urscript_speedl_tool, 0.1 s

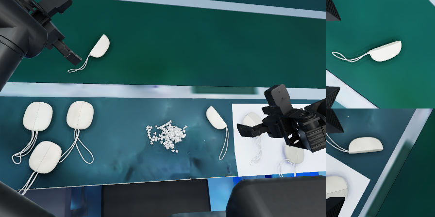R 442 710 188, -10 94 31, 84 -9 53, 108. L -182 715 396, 21 96 18, 68 -1 -74, 108. Camera 844, 18 94 28, 98 -19 0

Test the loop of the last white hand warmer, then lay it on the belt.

speedl(in_tool([-0.050, -0.081, -0.003, 0.04, -0.31, -0.09]), a=5) # right
rq_move(0) # right
speedl(in_tool([-0.001, -0.003, 0.004, 0.00, 0.00, 0.00]), a=5) # left
rq_move(0) # left
